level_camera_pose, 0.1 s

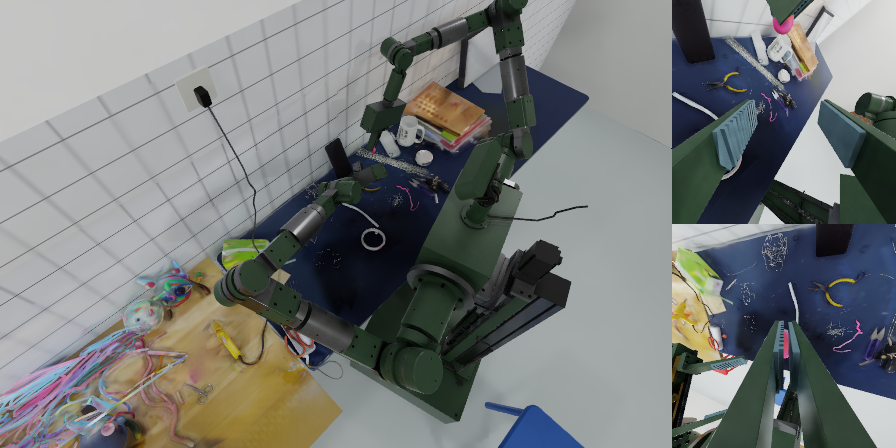R 115 856 838, -25 94 -23, 67 34 66, 4. L 120 867 721, 52 55 65, 75 -66 -4, 58. Camera 1162, 0 85 53, 100 0 0
R529714459475594477567534566004 L530717430552555565575434496058

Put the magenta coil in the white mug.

R529712460477595478568532566000 L531715429551556565575434499057
